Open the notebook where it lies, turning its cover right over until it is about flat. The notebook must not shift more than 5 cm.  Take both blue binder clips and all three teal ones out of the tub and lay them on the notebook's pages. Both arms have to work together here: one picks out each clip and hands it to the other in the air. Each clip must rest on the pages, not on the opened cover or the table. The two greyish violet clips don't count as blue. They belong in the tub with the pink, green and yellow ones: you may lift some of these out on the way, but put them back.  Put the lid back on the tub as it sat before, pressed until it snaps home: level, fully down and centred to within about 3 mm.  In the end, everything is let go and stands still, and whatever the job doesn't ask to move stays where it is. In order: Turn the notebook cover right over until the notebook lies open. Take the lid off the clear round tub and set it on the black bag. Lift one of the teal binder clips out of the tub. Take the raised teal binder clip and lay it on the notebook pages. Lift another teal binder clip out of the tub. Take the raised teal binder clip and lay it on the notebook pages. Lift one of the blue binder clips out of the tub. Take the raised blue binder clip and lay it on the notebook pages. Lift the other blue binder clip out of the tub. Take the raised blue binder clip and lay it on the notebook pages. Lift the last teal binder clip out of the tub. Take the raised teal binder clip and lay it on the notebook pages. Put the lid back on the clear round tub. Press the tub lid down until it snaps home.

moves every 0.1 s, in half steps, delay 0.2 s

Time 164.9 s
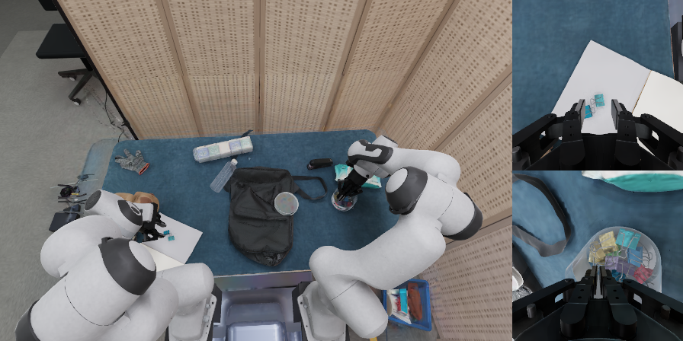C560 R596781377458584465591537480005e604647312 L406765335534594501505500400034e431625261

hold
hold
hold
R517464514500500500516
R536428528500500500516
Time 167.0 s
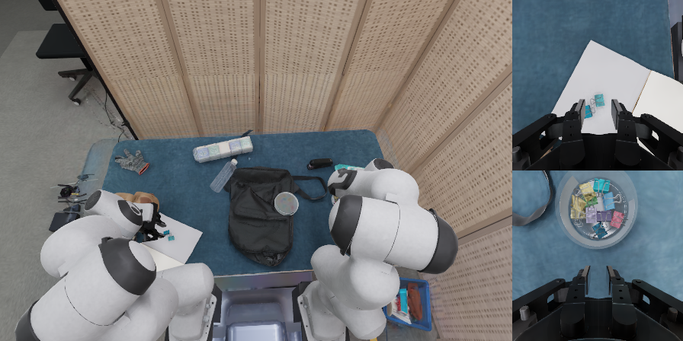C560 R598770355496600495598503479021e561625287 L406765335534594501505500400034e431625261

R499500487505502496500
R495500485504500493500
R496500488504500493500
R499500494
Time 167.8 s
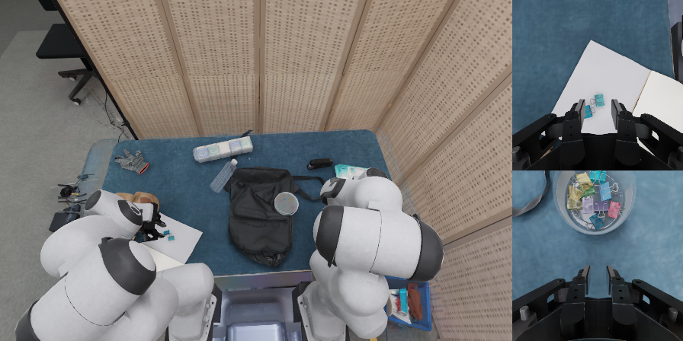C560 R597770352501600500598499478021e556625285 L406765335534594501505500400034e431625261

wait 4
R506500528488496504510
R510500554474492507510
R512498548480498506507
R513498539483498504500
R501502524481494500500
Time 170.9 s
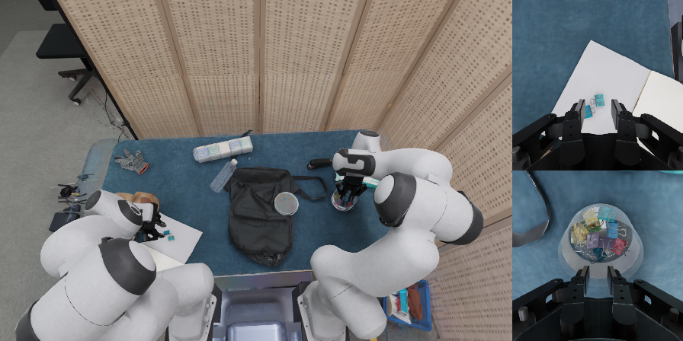C560 R600776371495593463599501488024e593637305 L406765335534594501505500400034e431625261

R500512500
R500512500497498501500
R499516502
R499520502
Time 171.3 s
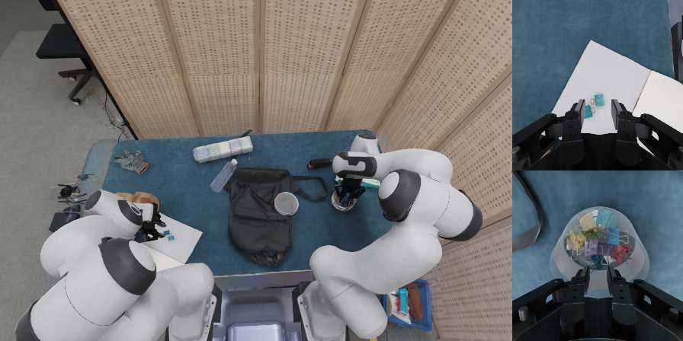C560 R600779371495592461599501489024e597640308 L406765335534594501505500400034e431625261

R502516501497500501500
R502514501
R501516503
R501510503
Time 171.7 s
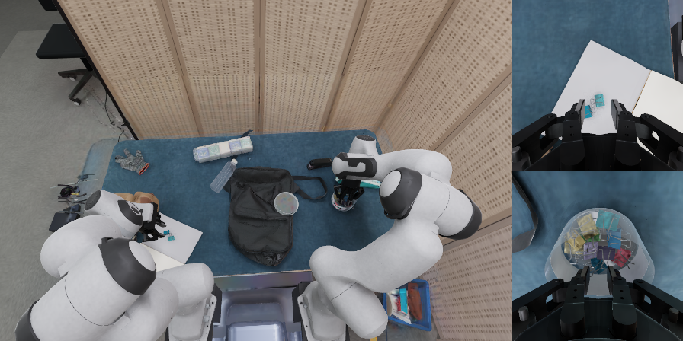C560 R600782371495591460599501489024e598642310 L406765335534594501505500400034e431625261

R501504503
hold
hold
hold
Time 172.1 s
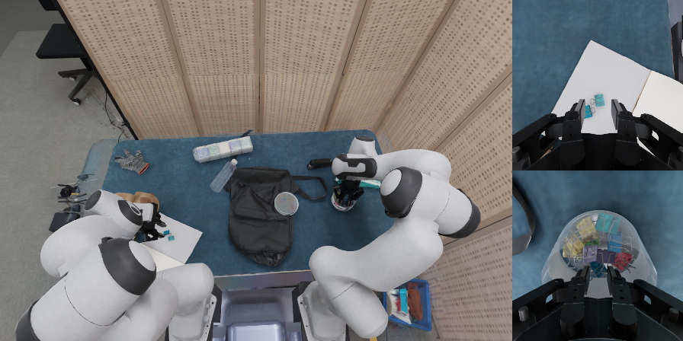C560 R600784371495591459599501489024e599643311 L406765335534594501505500400034e431625261

hold
R497504501
R497508501
R498512499
R499512497
R500512496
R500512496
R499512497
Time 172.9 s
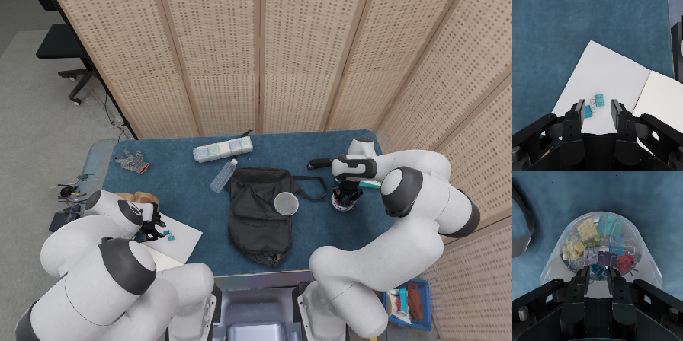C560 R600786371494591459599501489024e600644311 L406765335534594501505500400034e431625261

R499512497
R499508497
R500500500
hold
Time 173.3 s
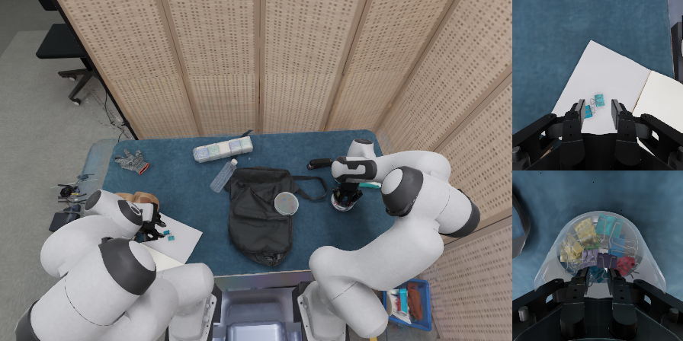C560 R600787370494591459599501489024e601644311 L406765335534594501505500400034e431625261

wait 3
R500500500500500500487
R500500500500500500487
R500500500500500500490
R500500500500500500492
R500500500500500500492
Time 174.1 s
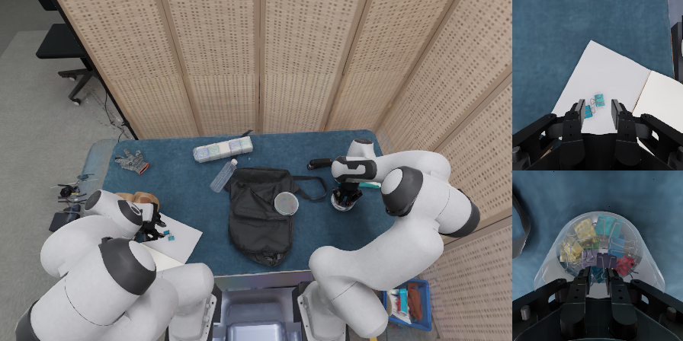C560 R600787370495591459599501489019e600644311 L406765335534594501505500400034e431625261

R500500500500500500492
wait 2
R502472511 L521496509500500496494
R504446524 L542492516501500491494
R504424531 L558490521502500489500
R496428528 L555490519501500491500
R494436524 L554492516501500491500
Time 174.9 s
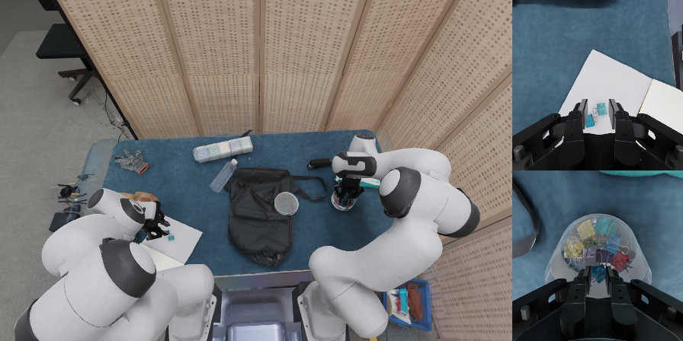C560 R601778375495592460599501489019e597641310 L412764338538592501504500400028e430625261

R495436523 L553490518499500490500
R477446514496512502490 L561490520500498488500
R459460504495526504490 L567488522501498487500
R465480499498520503490 L550490518502500489500
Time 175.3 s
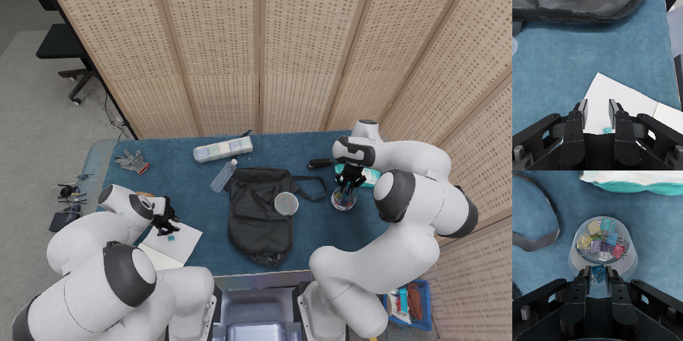C560 R598765379493591460599501486019e593638308 L424762341545590501504499400028e430625260

R460484496499520502490 L551492517501500491500
R444484487496528502490 L558490521502500489500
R452488490496520502490 L553490518501500491500
R455488492499520502490 L550492518501498491500
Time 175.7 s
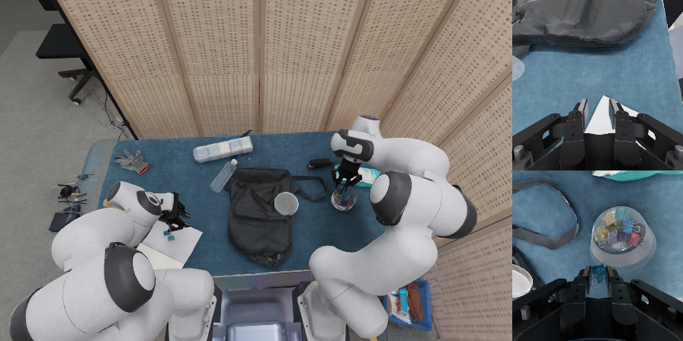C560 R588762378483590460594503467019e589636306 L435760345551586502504500400028e429625261

R446490491498528503490 L554490520500498488500
R452492490499520502490 L553492518501500491500
R452488490497520501490 L549494520501500491500
R445486493496528502490 L555492521502500489500
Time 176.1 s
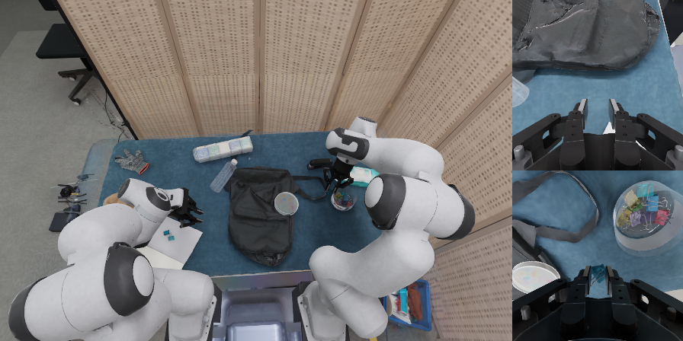C560 R578760377476589462588504453019e585633304 L446758348557582502504500400028e428625263

R455490492498520503490 L551494517501500491500
R453490491499520502490 L549494520500500493500
R444488490496526502490 L555490521500498488500
R454490489497520501490 L552492519499500490500
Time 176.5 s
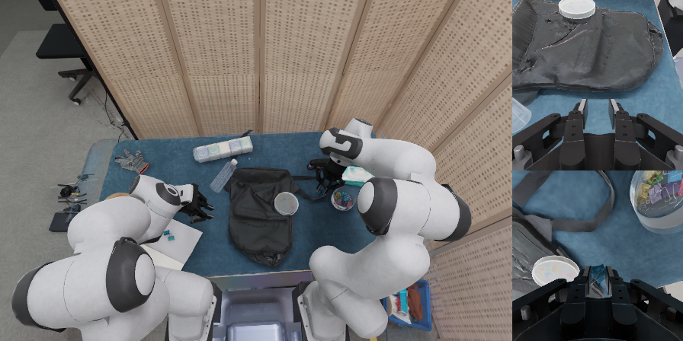C560 R568758376468588465579504438019e580631301 L456757351561579503505500400028e428624267

R452490490497520501490 L550494518501500491500
R444490490498528503490 L554492520502500489500
R453492491499520502490 L551492517502500489500e518498524
R453490491498520499490 L550496518501500491500
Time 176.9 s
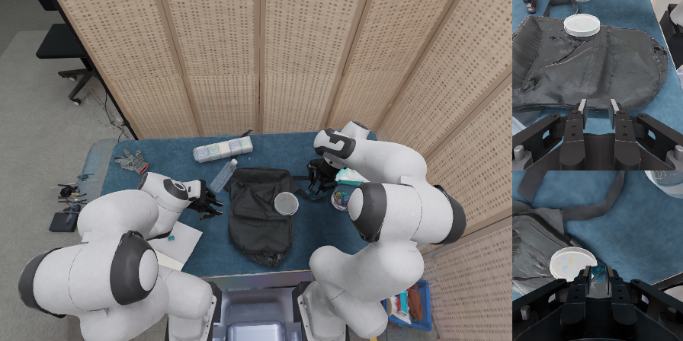C560 R557755374459586469566504425019e573628298 L468755355568574503504500400028e429624271

R443486492496526502490 L555490521500500488500
R453490491498520503490 L550492518501500491500
R452492490499520502490 L551494521501500491500
R443490492498528503490 L555492521502498489500
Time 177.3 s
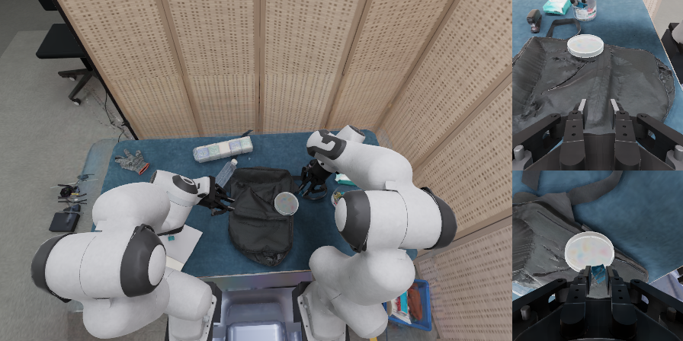C560 R548753372455586474555504416019e566626294 L477753358572570502504499400028e432624275

R453492491498520503490 L550492518501500491500
R450490489497518501490 L552496519500500493500
R442488494495528504490 L555494521500498488500
R454492489499520502490 L551494517502500489500
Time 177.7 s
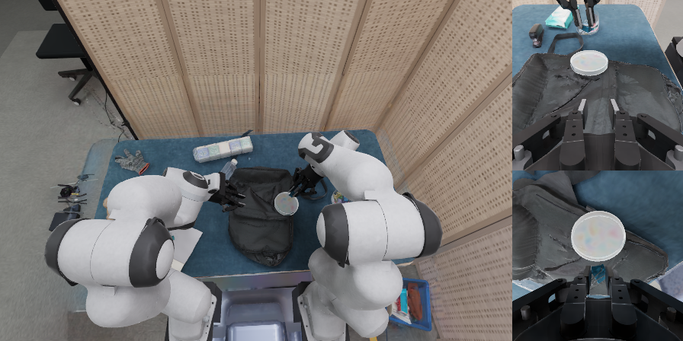C560 R537751371449584482538503408019e555625287 L488752362576565503504499400028e436624281

R452492486498518499490e466500464 L548502514502500494500
R452490493496522502490e478500467 L545502515502498494500
R453492491498520503490 L552502515501500491500
R476496494499512502490 L531504508
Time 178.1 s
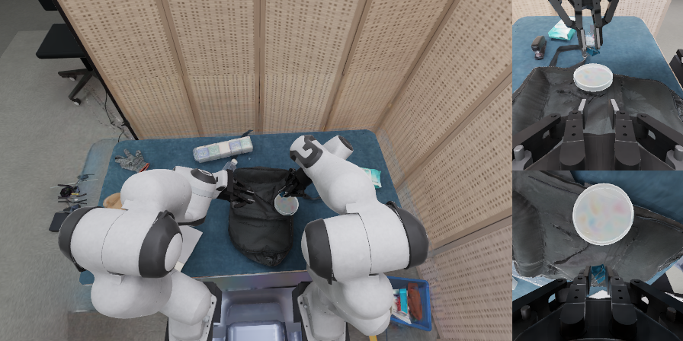C560 R526749369445583489522502402019e548625281 L499751365580560503504500400028e439625286

R480498494497510501490 L517504506
R478498498497510501490 L519504503
R474498495499508502490 L528508504
R476496494500508500490 L522510507
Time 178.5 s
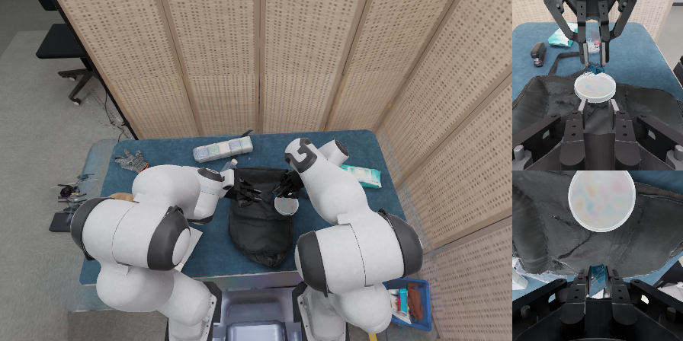C560 R522748369443582493513501401019e545626277 L505752366582558503504499400028e442625290

R484498495497508501490 L516506505
R486498496498506499490 L514504504
R483498496497504501490 L515504503
R483498496500506500490 L516506505
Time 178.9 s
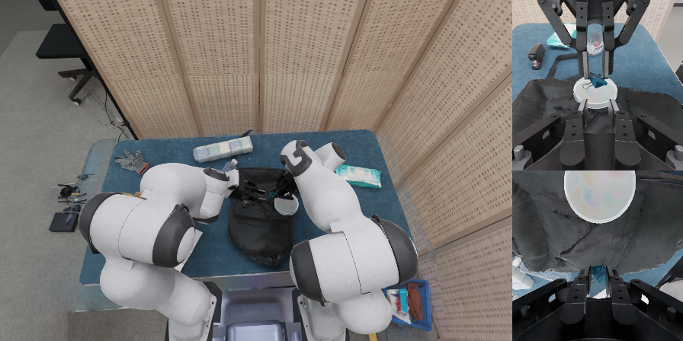C560 R518748368443582496508500400019e542626274 L508753367582558503504499400028e444626292

R486500496499506502490 L514504504
R493502496 L508504503
R497500498
hold
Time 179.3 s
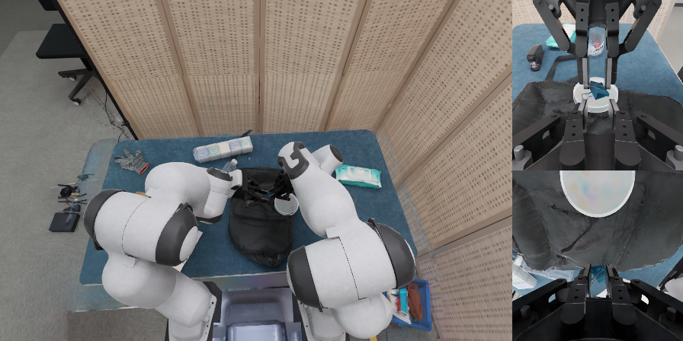C560 R516747367442582498504500400018e541626272 L511754367581558503504499400028e445626293

hold
hold
hold
hold
hold
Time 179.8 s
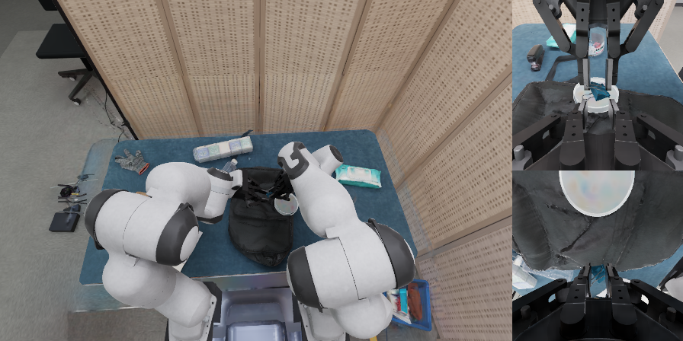C560 R516747368442582498504500400018e541626272 L511754367581558503504500400028e445626293

hold
L502500501508488498500
L502500501516478498500
L503500492519474500500
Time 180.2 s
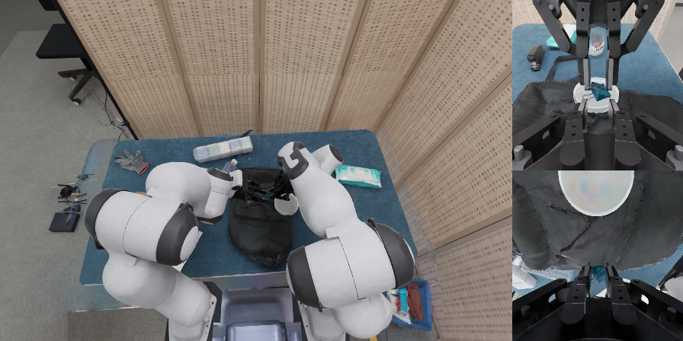C560 R516747367442582498504500400018e541626272 L510754368582557507507502400028e445626292

L507496493518474502500
L504496500518474502500
L504500498519474500500
L504498498519474500500
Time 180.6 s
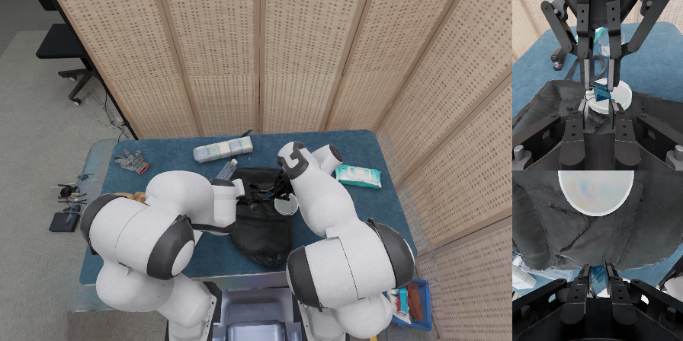C560 R516747367442582498504500400018e541626273 L511754368578556530526515405028e444625287

L504498498519474500500
L508492498512486500500
L507486500504494500500
L503488502
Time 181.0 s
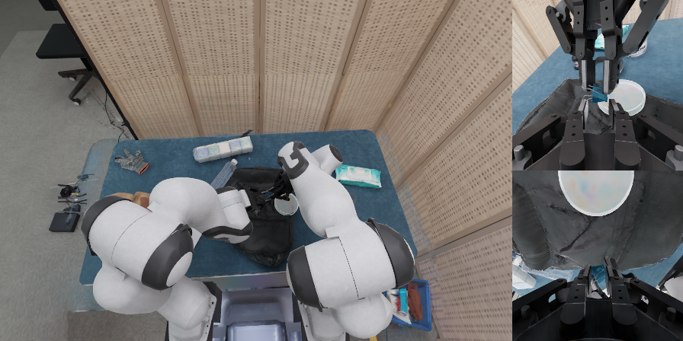C560 R516747367442582498504500400018e541626273 L512754367571551548541526412028e445625285

L503492499
hold
hold
hold
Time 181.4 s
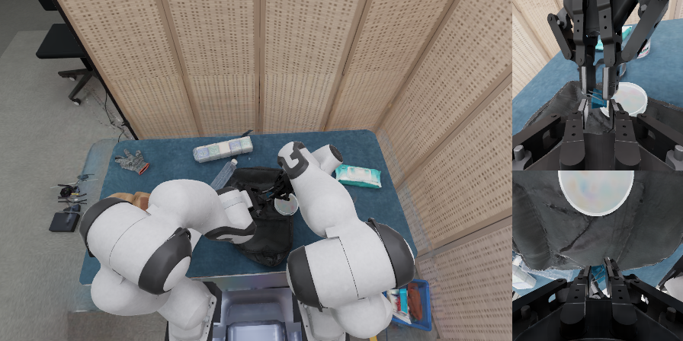C560 R516747367442582498504500400018e541626273 L512753367571551549541526413028e444624284

L503496499
L504492500
L507490500
L506490499
L507490500
L510488499
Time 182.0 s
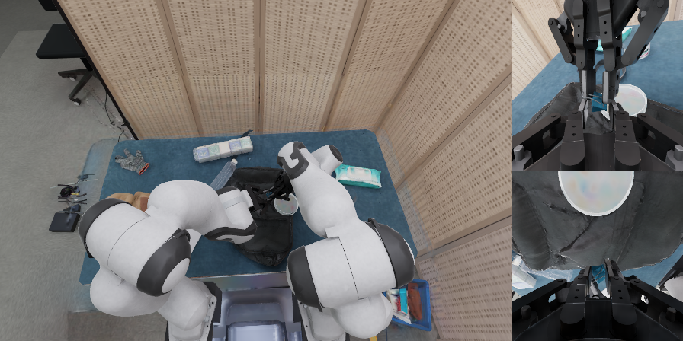C560 R516747367442582497504500400018e541626273 L513752367571552549541526413028e444624283

L500500500
L500500500500500500500
hold
hold
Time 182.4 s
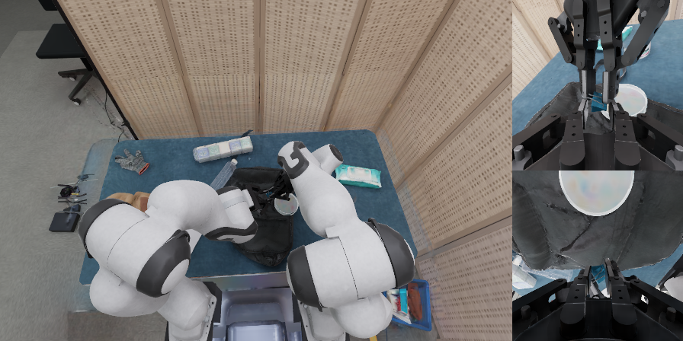C560 R516747368442582497504500400018e541626273 L513752367570552549541526413028e444624283

hold
hold
L500500500500500500472
L500500500500500500472
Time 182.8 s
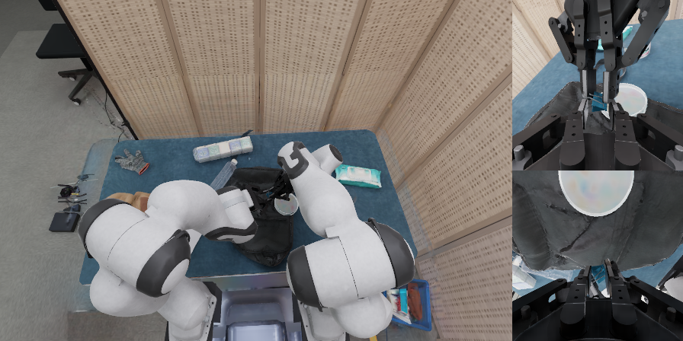C560 R516747368442582497504500400018e541626273 L513752368570552549541526413028e444624283

L500500500500500500475
L499500502500500500483
L499500502500500500483
L499500502500500500483
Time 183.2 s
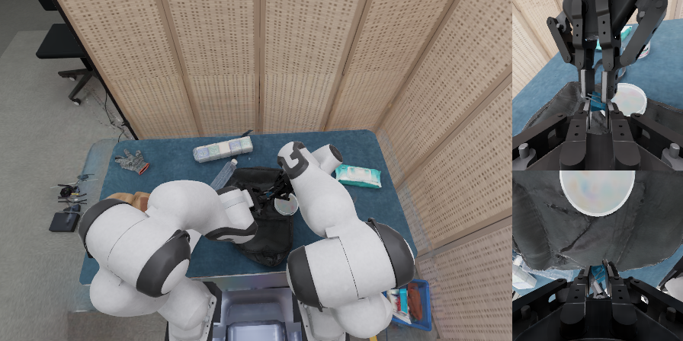C560 R516747368442582498504500400018e541626273 L513752367570552548541526413017e444624283

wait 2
R499500497498500499519
R499500497498500499519
R499500497500498500518
R502500501503498499509 L502500501500500500484
R502500504 L502502497500500500484
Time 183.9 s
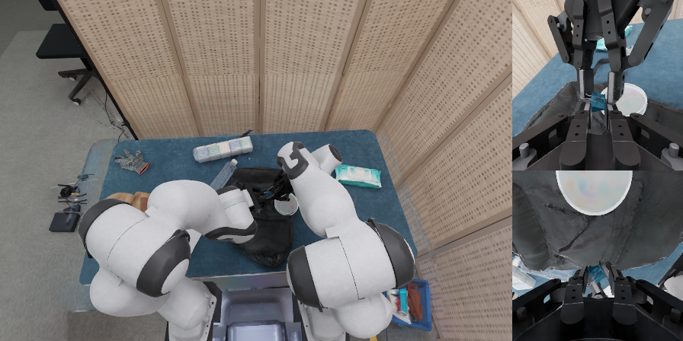C560 R515747367442582497504499400032e541626273 L513752368570552549541526413016e444624283

R502500504 L502502497500500500484
hold
hold
hold
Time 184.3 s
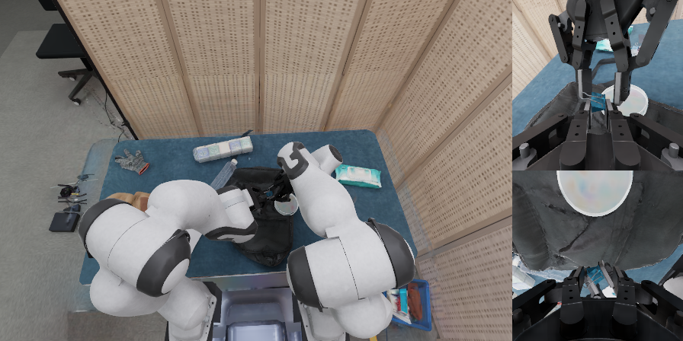C560 R516747367443582497505500400037e541626272 L513752368570552549541526413016e444624283

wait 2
R527486503500500496500
R553472506500500493500
R562464504498500492500
R556494505498500489500 L474492488499504502490
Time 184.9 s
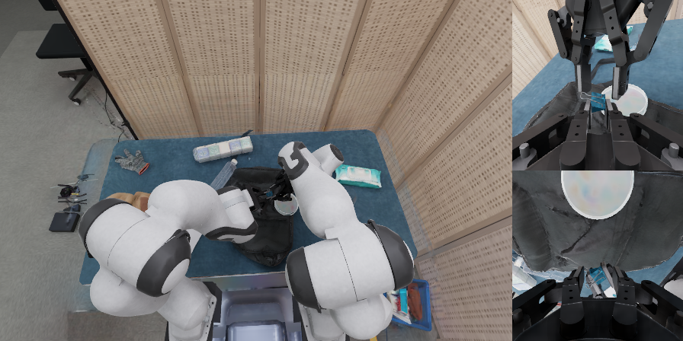C560 R521745368445584498504501400037e540627272 L513752368570552549542526413016e443624282

R558526506499500483500 L449484476498506506490
R564540508500500478500 L431474470497506508490
R539524506499500487500 L460480481
R536520507499500487500 L463498488496508507490
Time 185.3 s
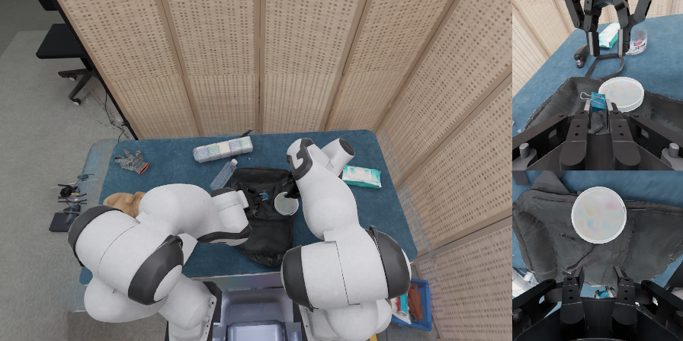C560 R534747369455589498504500400037e539627272 L505749364569555546538527411016e439624278

R548526510501498484500 L446512491493514515490
R566538512501500479500 L426510490491516518490
R539526506499500490500 L455500492495510508490
R539522506499500487500e528494523 L459504490495510508490
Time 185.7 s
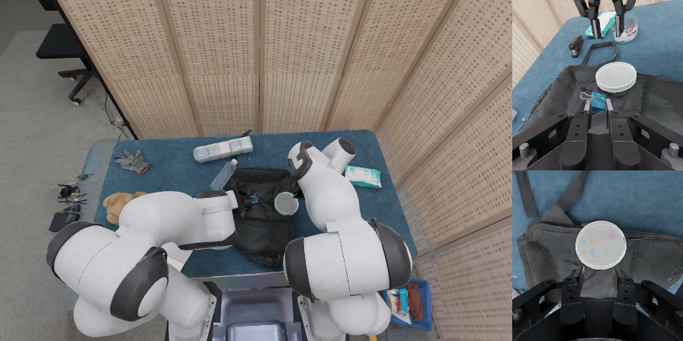C560 R544752371465594499504501400037e541627276 L494751362568563539528526408016e434624272

R548526510499500483500 L445508488496514514490
R566536512500500478500 L425508487494516517490
R540526504499500490500 L453500491495508508490
R538522508500500488500 L459504490493510510490
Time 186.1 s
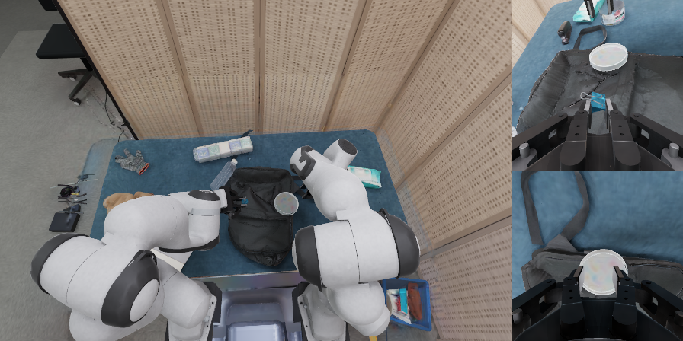C560 R554758373476597499504500400037e545626281 L483752359565570530517526405016e430624268

R547526509501498484500 L447508490495514516490
R566538512500500478500 L427508488491516518490
R541526507499500490500 L456500491495510508490
R538522511500500488500 L457502493496510509490
